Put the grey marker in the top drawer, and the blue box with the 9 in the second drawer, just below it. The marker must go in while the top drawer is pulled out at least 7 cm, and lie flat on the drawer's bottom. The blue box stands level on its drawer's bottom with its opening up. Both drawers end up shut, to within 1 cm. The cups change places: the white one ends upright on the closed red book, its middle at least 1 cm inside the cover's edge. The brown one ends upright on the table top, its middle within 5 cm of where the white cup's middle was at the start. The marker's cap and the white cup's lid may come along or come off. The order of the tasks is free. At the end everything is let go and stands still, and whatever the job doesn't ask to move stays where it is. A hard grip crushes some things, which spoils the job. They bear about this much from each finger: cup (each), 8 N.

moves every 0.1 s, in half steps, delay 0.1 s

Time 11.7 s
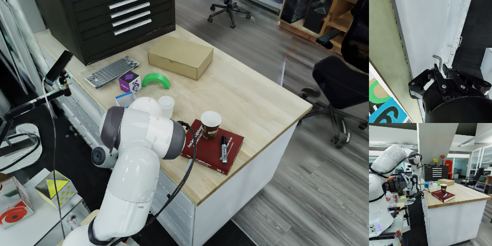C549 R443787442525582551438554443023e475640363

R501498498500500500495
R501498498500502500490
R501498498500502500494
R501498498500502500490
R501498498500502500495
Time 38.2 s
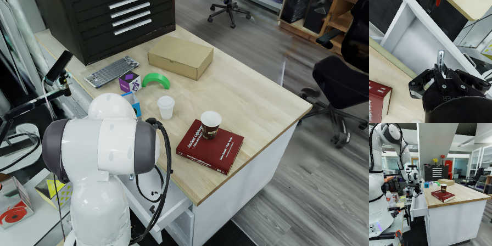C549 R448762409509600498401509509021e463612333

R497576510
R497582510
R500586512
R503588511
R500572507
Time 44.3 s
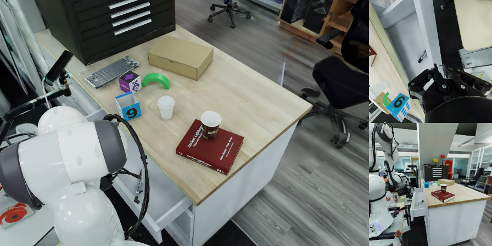C549 R421761391529591531421541454025e448608324

R479590497490474485500
R485586510489480487500
R490586524491484488500
R498584538493486489500
R509568547497490489500
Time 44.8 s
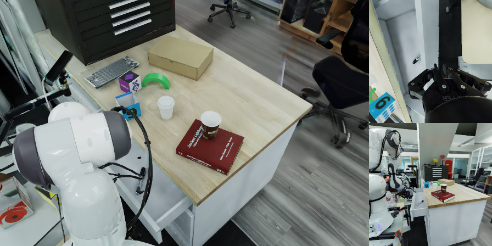C549 R423772389533589532433545442025e448613335

R513554552501496491500
R517538554504498493500
R518524555506500494500
R529518564508500491500
R547514577510500487500
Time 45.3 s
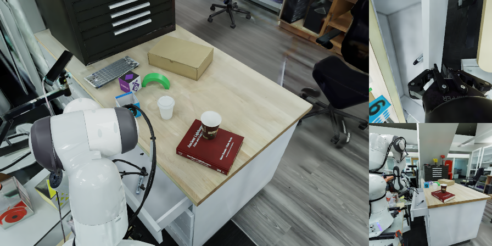C549 R428778394535588533436548441024e450618343

R561512592514500485500
R572512601515502483500
R566510597514502485500
R567510598514502485500
R568512596514502485500
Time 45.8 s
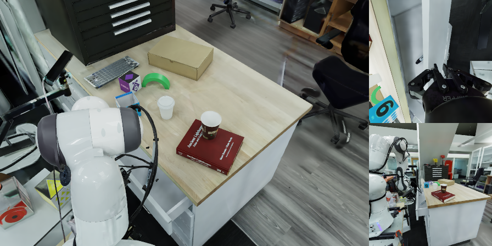C549 R440777405541582539440557444024e451620346

R562514588513502487500
R562514588511502486500
R559514584511502486500
R552514577510502487500
R546514572508502491500
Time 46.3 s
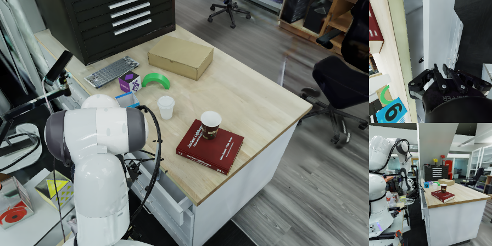C549 R451777415547577544444564447024e454622349

R538514565506502494500
R532514559
R525514552
R522516548
R519516546
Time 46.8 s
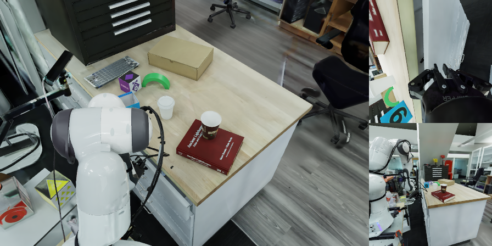C549 R456777420549575545445566450024e455623351

R519516546
R519516546
R519516546
R518516543
R513516540
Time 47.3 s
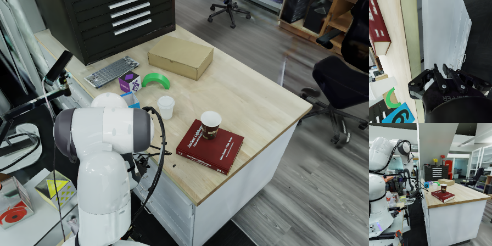C549 R458777423549574545444567451024e456624351

R511516537
R507516535
R507516532
R507516532
R506516529
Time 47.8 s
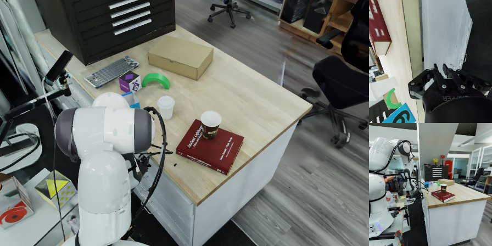C549 R459777424549574546445567450024e457625352

R505514524
R503510514
R503504507
R507496504
R507492504
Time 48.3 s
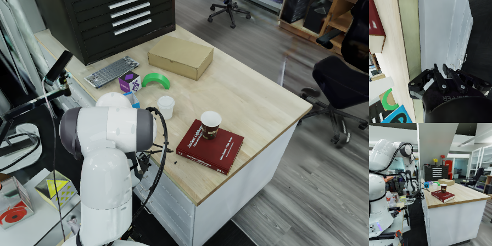C549 R459780427548575545445566449024e457627355

R508492502
R508492502
R508492502
R508492502
R508492502
R508492502
R508492502
R488498488500502500509
R469504474501504503509
R445518463499506506508
R426526456498508508500
R414532449497512510500
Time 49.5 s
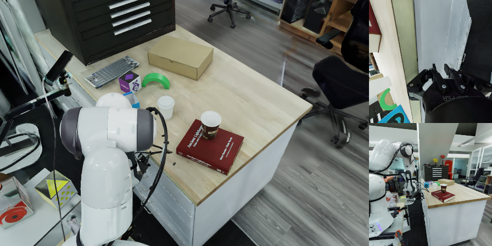C549 R455782425546577544444564448033e456629356

R410546460496512507500
R414558477494512506500
R417566490495512504500
R431574510493510503500
R442576524493508500500
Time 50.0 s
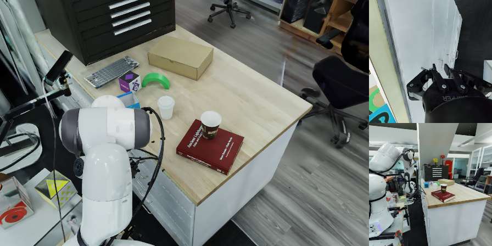C549 R442792424545580540440560447033e453636362

R450576533491506499500
R462554521492506498500
R467546520492504498500
R469538517494504499500
R471530518495504497500
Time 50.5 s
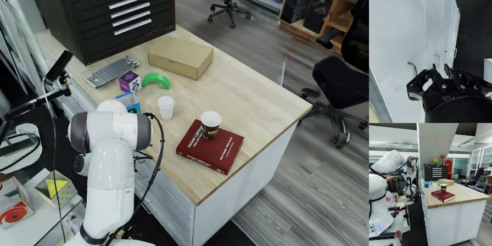C549 R438804432545581537439558446033e452648370

R471526513495504497500
R473522507495502497500
R474514496495502497500
R476510493495504497500
R477508491495504497500
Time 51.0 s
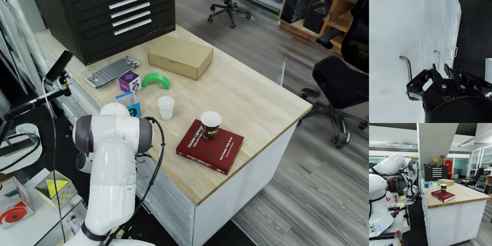C549 R437809437545582536440558445033e452655373

R476506493496504495500
R476506493
R476508493
R475508492
R478504487
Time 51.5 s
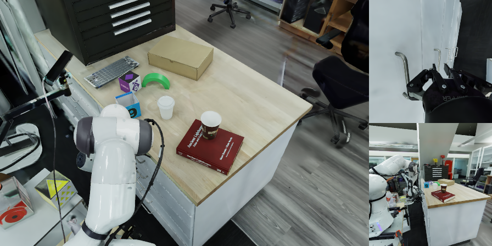C549 R436811440546581536440558445033e451658374

R480498483
R479494481
R480492479
R480492479
R480492479
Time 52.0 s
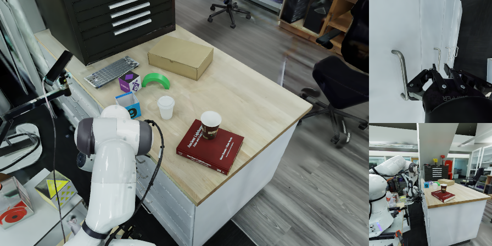C549 R436812440546582535440558445033e450659375

R482492483
R489490487
R498490492
R505490496
R508490498
